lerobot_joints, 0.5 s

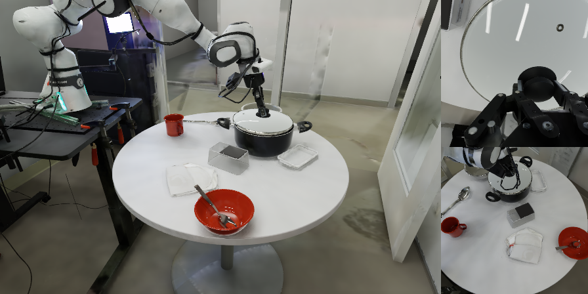R joints -8 60 16 -73 -24 149 13, 822 52 159, 32 2 -95, -6 100 0, 45. Camera 838 -971 549, -16 86 -48, 98 19 0
{"j1.pos": -8.4, "j2.pos": 59.6, "j3.pos": 15.9, "j4.pos": -73.1, "j5.pos": -23.9, "j6.pos": 149.0, "j7.pos": 12.6, "grip.pos": 54}

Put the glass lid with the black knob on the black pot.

{"j1.pos": -7.7, "j2.pos": 60.4, "j3.pos": 14.8, "j4.pos": -72.8, "j5.pos": -24.8, "j6.pos": 151.1, "j7.pos": 13.8, "grip.pos": 6}
